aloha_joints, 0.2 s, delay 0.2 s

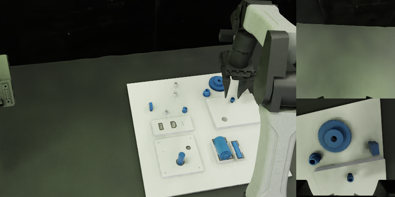R joints -14 125 106 -71 0 0, 367 -342 71, 0 1 -100, -24 -97 0, 34. L joints 1 74 70 -42 0 0, 332 253 215, 70 1 -72, 1 -100 0, 73. Camera -107 12 714, 61 -14 -78, -20 -98 2
[0.013, 1.284, 1.224, -0.739, -0.001, -0.001, 0.99, -0.248, 2.185, 1.856, -1.246, -0.005, -0.005, 0.46]

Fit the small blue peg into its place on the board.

[0.013, 1.284, 1.224, -0.739, -0.001, -0.001, 0.99, -0.274, 2.255, 1.957, -1.278, -0.005, -0.009, 0.45]
